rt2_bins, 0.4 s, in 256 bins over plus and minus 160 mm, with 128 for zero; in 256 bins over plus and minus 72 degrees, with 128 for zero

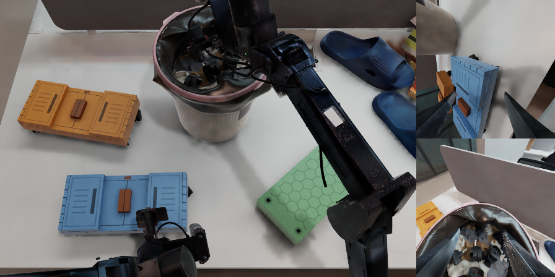R 536 5 314, 75 44 -50, 51 -86 0, 69. L 176 104 86, 68 -7 -73, -73 -17 -66, 81. Camera 3 -4 855, 45 2 -89, 2 -100 -2

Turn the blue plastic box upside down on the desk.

0 128 128 128 128 128 128 38 121 158 164 132 119 120 0
